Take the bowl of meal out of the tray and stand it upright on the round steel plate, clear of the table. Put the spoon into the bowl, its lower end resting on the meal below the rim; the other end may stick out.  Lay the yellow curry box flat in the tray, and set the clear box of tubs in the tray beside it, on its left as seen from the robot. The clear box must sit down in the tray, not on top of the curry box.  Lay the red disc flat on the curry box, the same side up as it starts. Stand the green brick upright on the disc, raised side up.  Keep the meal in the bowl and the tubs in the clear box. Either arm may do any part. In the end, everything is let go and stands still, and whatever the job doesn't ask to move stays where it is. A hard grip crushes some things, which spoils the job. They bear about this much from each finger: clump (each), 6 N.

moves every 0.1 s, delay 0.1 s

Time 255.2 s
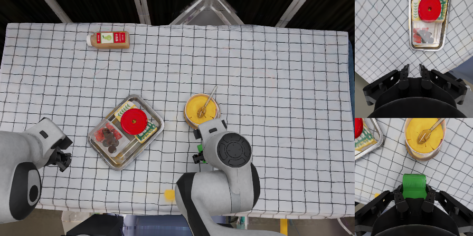C579 R522700258499600502597501525059e538556177 L406685257499600504572503431030e422555160

R437476521498531499490 L437492512496501500500
R437480521498531499490 L449497512495501501500
R438486522497531499490 L467501510496501501500
R438491522497531499490 L480504509496501502500
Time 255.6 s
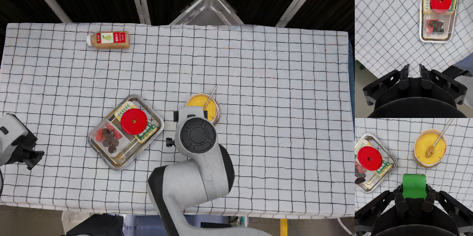C579 R506694264498600503600502498059e535557179 L392681258501600503572501431030e420554162

R438494523497531498490 L487505507497501502500
R437495524496530498490 L490504506497501502500
R438495524496530498490 L490503506497501502500
R438495524497530498490 L490503506497501502500
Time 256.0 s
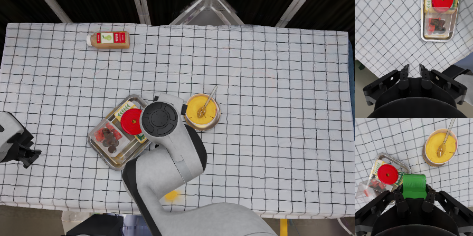C579 R484692273497600502593503463059e534560189 L390682259501600501571500430030e419554165

R439496525497530497490 L491503505498500502500
R439497526498530497490 L493503504
R448506524498525496490 L497502502
R457515521498521496490
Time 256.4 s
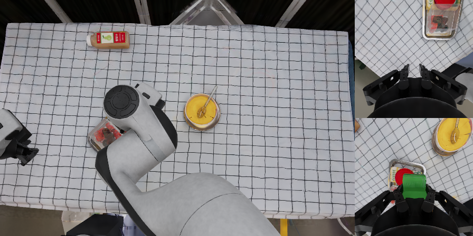C579 R466692280496600501578504438059e530566200 L387683261500600499571499429030e419554167

R474526514498513496490
R488532508499508496490 L502499499
R497528505500504496490 L501499499
R499522504501502496490
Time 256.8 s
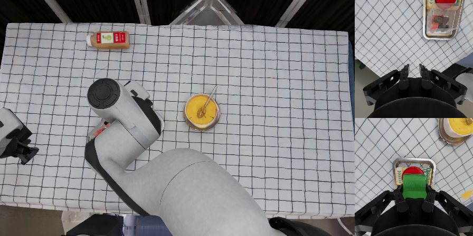C579 R460702282497600498571501429059e526573209 L388683261500600499571499430030e418554168

R498509503502500497490
R496499503502500497490
R496493503503500498490
R497490503503500498490 L501499499
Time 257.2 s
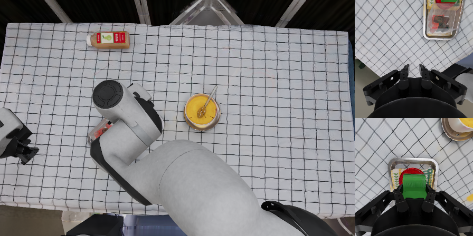C579 R460707283498600497570500429059e525576212 L387683261500600499571499430030e418554168

R498490502503500497490 L501499499
R498491501503500497490 L501499499
R499491500502500497490
R500492499
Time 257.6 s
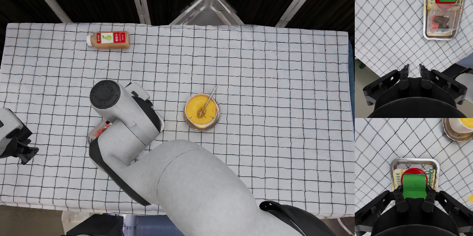C579 R459706284499600499570500429059e525576212 L387683261500600499571500430030e419554168

R503493498
R505495498 L501500498
R505497498
R504499498
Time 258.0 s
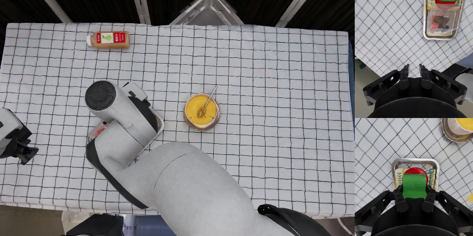C579 R459704284500600500570500429059e524575211 L388682261500600499571500430030e419554167

R502501497
R501501497
R500501498
R500501498
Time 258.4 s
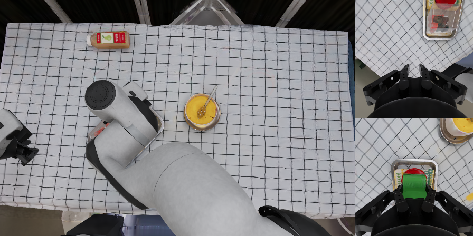C579 R460704283501600499570499429059e524575211 L388682260500600499571500430030e419554167

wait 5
R498503501
R497506503
R496508503
R496511503
R497513504
R497515504
R497514505
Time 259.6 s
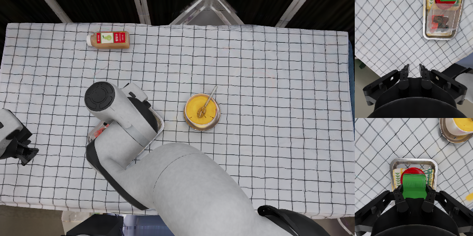C579 R460705283502600499570498429059e524575211 L388682260500600499571500430030e419554167

R496512505
R495510506501500502526
R495508506501500502526
R495508506501500502526
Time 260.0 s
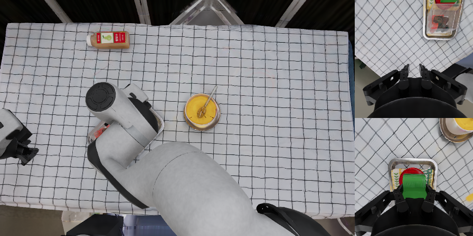C579 R460706283502600499570498429066e524576212 L388682260500600500571500430030e419554167

R495508506501500502519
R496508505501500502509
R497506504
R497503503
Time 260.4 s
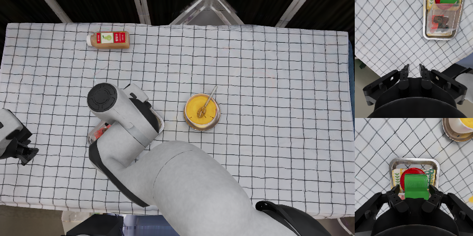C579 R459708283500600500570500429085e523577212 L388682260500600500571500430030e419554167

R498500503
R498498503
R499498502
hold
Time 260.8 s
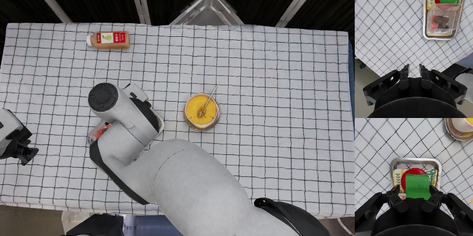C579 R459709284500600500570500429085e523577213 L388682260500600500571500430030e419554167

hold
R502493497
R503486496
R503475496
R503464495
R509453494
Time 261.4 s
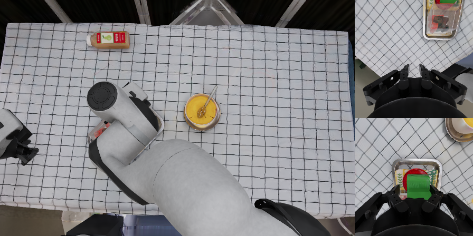C579 R458707285499600501570501429085e524576212 L388682260500600500571500430030e419554167

R515447491
R533445490
R549446488497499500500
R563450485497499500500
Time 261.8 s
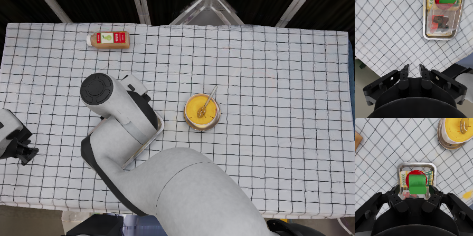C579 R463692287500600503569502428085e527570205 L388682260500600500571500430030e419554167

R571453482497498500500
R568460479497498500500
R564465477497498500500
R550474477497498500500
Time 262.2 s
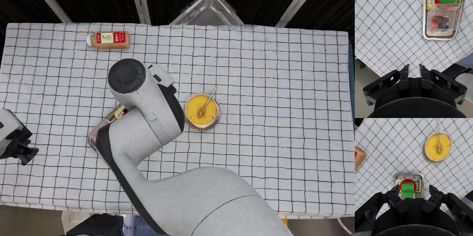C579 R482680288500600502569501427085e532563195 L388682260500600500571500430030e419554167

R539480478497497500500
R524488480497497500500
R514494481497498501500
R507497483497498501500
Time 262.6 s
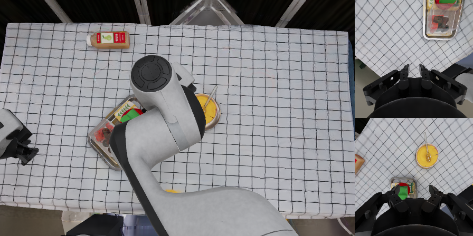C579 R490675287501600502569501428085e534560188 L388682260500600500571500430030e419554167

R505498484497498501500
R505498485498498501500
R505498485498498501500
R505497487
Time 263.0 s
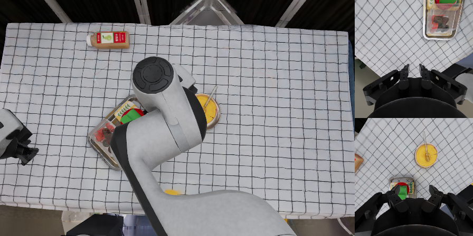C579 R491675285501600501569500428085e535559187 L388682260500600500571500430030e419554167

R504497491
R502497495
R500499498
hold
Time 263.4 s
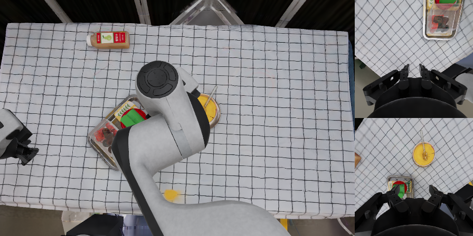C579 R492674282501600500570500429085e535558184 L388682260500600500571500430030e419554167

R498501501
R498502502
R499501502
R499501502
